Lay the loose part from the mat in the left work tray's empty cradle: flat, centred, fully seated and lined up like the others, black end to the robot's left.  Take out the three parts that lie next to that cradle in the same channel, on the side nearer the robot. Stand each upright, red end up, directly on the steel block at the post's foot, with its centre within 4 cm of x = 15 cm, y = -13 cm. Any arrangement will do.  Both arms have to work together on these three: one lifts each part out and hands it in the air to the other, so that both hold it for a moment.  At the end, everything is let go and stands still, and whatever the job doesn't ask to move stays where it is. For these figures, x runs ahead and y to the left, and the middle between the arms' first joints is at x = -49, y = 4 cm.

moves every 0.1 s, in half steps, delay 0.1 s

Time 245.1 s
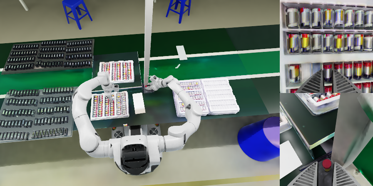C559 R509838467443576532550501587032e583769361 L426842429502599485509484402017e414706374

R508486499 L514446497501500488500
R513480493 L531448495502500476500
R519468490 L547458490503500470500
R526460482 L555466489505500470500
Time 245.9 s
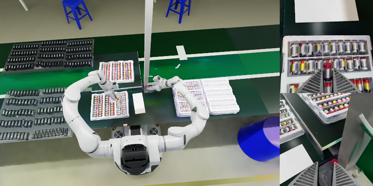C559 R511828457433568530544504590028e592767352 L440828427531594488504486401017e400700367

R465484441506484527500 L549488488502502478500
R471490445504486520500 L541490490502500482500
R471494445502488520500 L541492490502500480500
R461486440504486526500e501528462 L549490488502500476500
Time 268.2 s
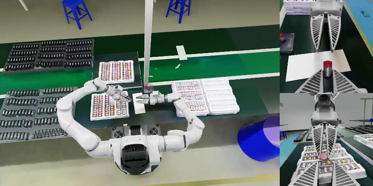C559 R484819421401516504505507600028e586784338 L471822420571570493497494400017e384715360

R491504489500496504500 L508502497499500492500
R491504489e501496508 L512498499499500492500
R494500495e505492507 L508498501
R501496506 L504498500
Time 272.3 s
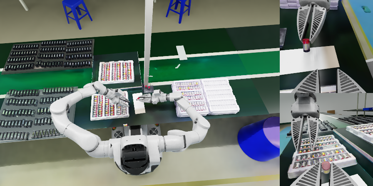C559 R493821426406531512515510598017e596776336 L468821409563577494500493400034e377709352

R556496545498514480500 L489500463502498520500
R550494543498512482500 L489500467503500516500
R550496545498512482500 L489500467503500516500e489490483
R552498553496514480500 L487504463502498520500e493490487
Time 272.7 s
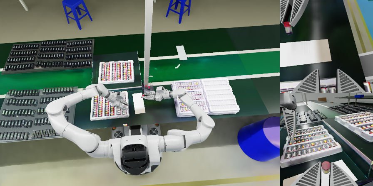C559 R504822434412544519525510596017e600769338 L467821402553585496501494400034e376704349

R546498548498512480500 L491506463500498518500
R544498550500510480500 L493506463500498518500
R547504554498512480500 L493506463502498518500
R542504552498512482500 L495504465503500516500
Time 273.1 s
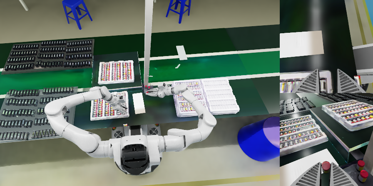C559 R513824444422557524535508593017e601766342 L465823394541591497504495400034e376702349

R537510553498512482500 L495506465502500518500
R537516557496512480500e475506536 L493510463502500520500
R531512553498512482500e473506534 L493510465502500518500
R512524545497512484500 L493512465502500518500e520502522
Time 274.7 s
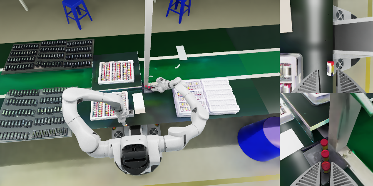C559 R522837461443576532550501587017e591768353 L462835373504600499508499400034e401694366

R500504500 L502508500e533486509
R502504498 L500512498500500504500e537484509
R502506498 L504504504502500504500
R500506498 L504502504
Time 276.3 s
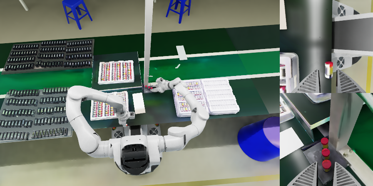C559 R522838461443576532550501587032e592767353 L461840371500600500509500400034e407695369

R510480497 L502524500
R517468489 L500518500500502500496
R524460482 L500510498
R532454479 L500504498500502500492e508494501
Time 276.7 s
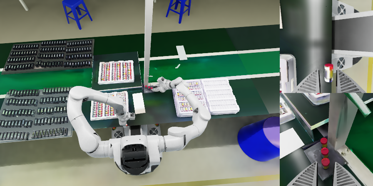C559 R526833459443576532550500587032e595765351 L461844371500600500509500400031e408697370

R536452477 L502502500500500500495e508492501
R534456479 L504498502500500500485
R530460481 L502500500500500500487
R521470484 L500476498500500500494
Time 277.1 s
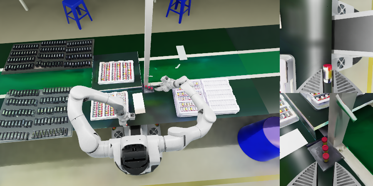C559 R533824456443576532550500587032e600760348 L461844371500600500509500400017e409695369

R515478487 L500450498
R507486493 L488442521502500500500
R500494496e496508500 L476446542506500501500
R496496498e494512501 L471448552508500501506
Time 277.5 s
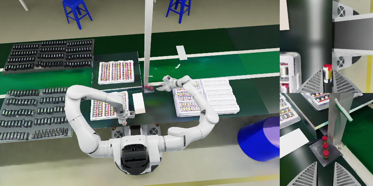C559 R535820455443576533550500586032e602759346 L459834375500600502509502400017e406690366

R495506493 L469462556506500501500
R496502496 L467474561506500501500
L464480565506498501500e486480481
L474488542e497480486
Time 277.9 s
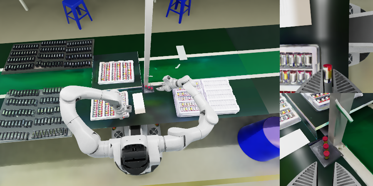C559 R535821454443576532550501587032e602760346 L453829386500600505508505401017e401686361

L480488546506500501500
L471492558506500501500
L466492565506498501500
L480494542
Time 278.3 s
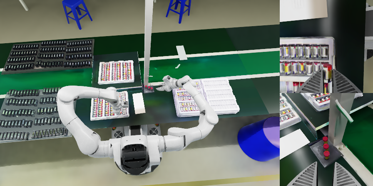C559 R535821454443576532550501587032e602760346 L447827397499600510508510401017e400684360

L480496542504500498500
Re494510501 L471500556506500501500
Re492512501 L466498565506498501500
R498508496 L478498542
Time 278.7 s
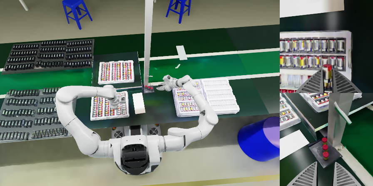C559 R535821454443576532550501587032e601760346 L442827408499599513509513401017e398684359

L480500542504500500500e488512501
L471504556506500501500e488518503
R502498502 L465510559506498501500
R502498502 L479508538
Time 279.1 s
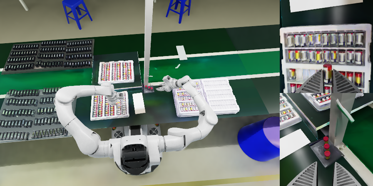C559 R534821454443576532550501587032e601761346 L436827419498598517509517402017e397686359

L481512538502500498500
L471516552504500500500
L469518556504498500500
L481514538
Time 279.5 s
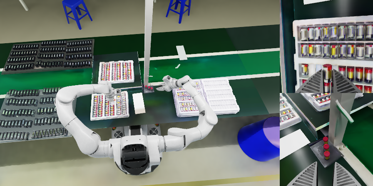C559 R535821454443576532550501587032e601761346 L431829429499598521509521403017e397689361

L486520527502500500500
L488524525e495526510
L488526523504500500500e495526510
L491524515
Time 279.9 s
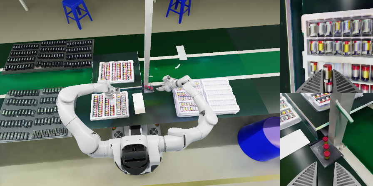C559 R535821454443576532550501587032e601761346 L429832434499597523509523403017e397692363

Re494510501 L493518513
Re494510501 L493512511
R496506496 L495512508
L495510506500502500500
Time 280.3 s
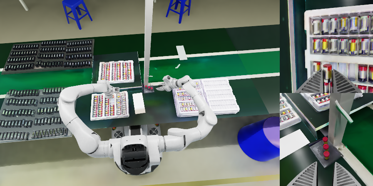C559 R535821454443576532550501587032e600762346 L427835437499597523510523403017e397694364

R500496502 L495510506
L496510504502500502500
L496510504
L498508504
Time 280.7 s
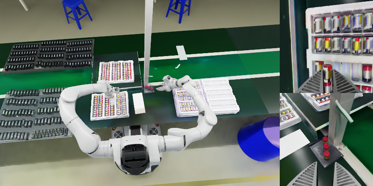C559 R535821454443576532550501587032e600762346 L426836438498597524509524403017e398696364

L500504504
hold
hold
hold
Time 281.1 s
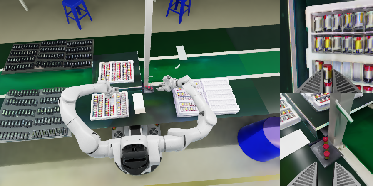C559 R535821454443576532550501587032e600762346 L426837439498597524509524403017e398696365

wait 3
L500504502
L500508504
L498510504
L498508504
L498508504
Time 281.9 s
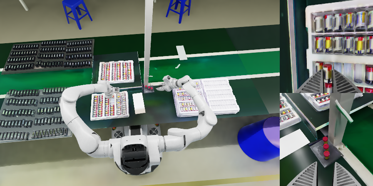C559 R535821454443576532550501587032e600762346 L426838440498597524509525403017e399697366

L500508504
L500510502
L500510500
L500510500
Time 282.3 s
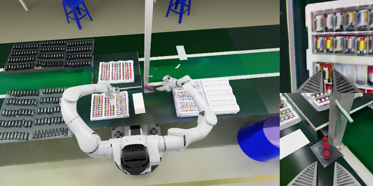C559 R535821454443576532550501587032e600762346 L426840440498597524509524403017e399698366

L500508502
L500508504
L500508504
L500504502
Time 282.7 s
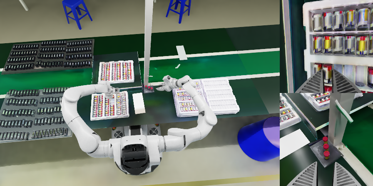C559 R535821454443576532550501587032e600762346 L426842440498597524509524403017e399699367

hold
hold
hold
hold
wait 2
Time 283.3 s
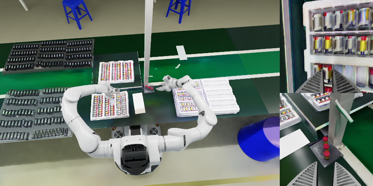C559 R535821454443576532550501587032e600762346 L426842440498597524509524403017e399700367

hold
L500502502
L500506502
L500504500500498498514
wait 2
L500502500500500500493
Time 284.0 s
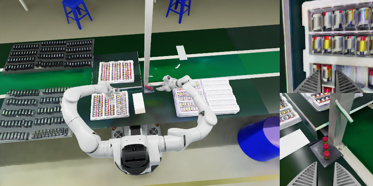C559 R535821454443576532550501587032e600762346 L426842440498597524510524404028e399700367

L500502500500500500492
L502502500498500500495
L500500500
hold
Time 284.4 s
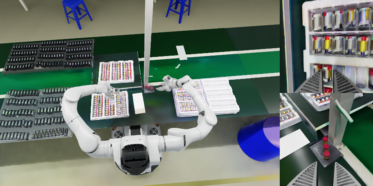C559 R535821454443576532550501587032e600762346 L426843441498597524510524403020e399700367

hold
L501488494
L501476490
L499436484
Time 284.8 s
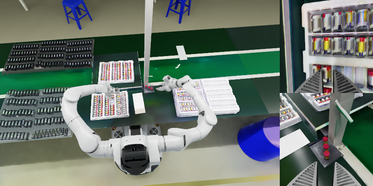C559 R535821454443576532550501587032e600762346 L427841440499597524509524403020e399697366

L498400478
L495426490
L494470501e485490487
L494498497e490504497
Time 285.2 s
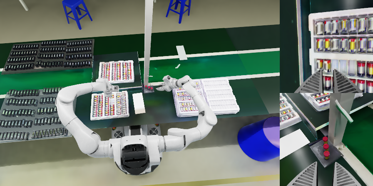C559 R535821454443576532550501587032e600762346 L427828437499597524509524403020e396691361

L494504495
L496504496
L496502498
hold
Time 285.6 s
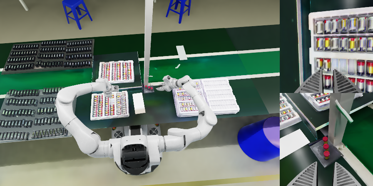C559 R535821454443576532550501587032e600762346 L427828437498597524510524403020e396691361

hold
hold
hold
hold
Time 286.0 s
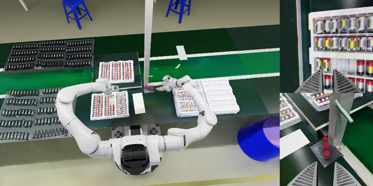C559 R535821454443576532550501587032e600762346 L426828437498597524510524403020e396691361

hold
hold
hold
hold
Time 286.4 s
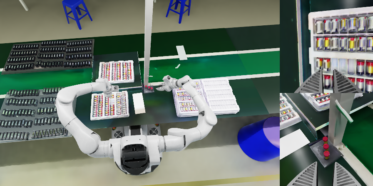C559 R535821454443576532550501587032e600762346 L426828437498597524510524403020e396691361

hold
hold
hold
hold
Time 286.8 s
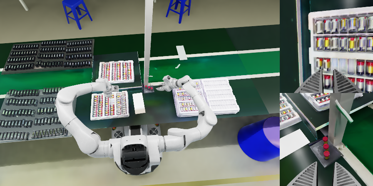C559 R535821454443576532550501587032e600762346 L426828437498597524510524403020e396691361

done
